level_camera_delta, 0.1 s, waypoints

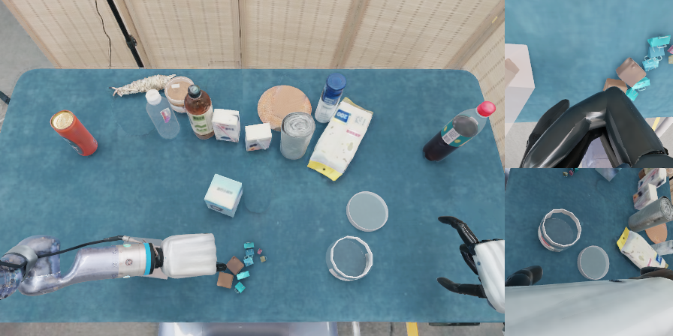R 344 618 81, -55 75 36, -6 -46 88, 102, tips -16 72 136, -21 160 137, -27 79 86, -39 82 70, -56 79 65. L -112 762 72, 2 99 -15, 100 -3 -2, 44, tips 10 94 118, 28 132 139, 30 80 88, 41 83 68, 58 79 64. Camera 846, 0 93 36, 100 0 0

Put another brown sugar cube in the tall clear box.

R500500500500500500501i500500500 L509508497501506498506t500501499i500499500m500500500
